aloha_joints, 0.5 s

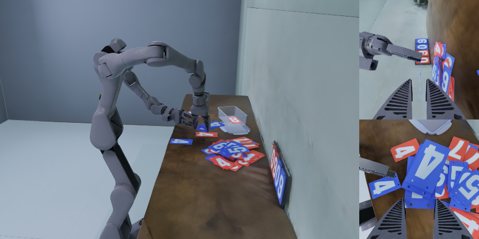R joints 45 -33 -124 -102 97 -51 13, 491 -41 144, 8 27 -96, 92 -40 -4, 75. L joints 102 59 21 -124 56 5 20, 443 67 144, 79 -61 -4, -3 2 -100, 35. Camera 535 -1768 830, -9 93 -34, 99 10 0
[1.782, 1.022, 0.363, -2.165, 0.977, 0.091, 0.350, 0.29, 0.789, -0.582, -2.156, -1.782, 1.690, -0.897, 0.222, 0.63]

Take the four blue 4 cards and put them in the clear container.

[1.782, 1.022, 0.363, -2.165, 0.977, 0.091, 0.350, 0.30, 0.796, -0.585, -2.152, -1.805, 1.690, -0.896, 0.212, 0.59]
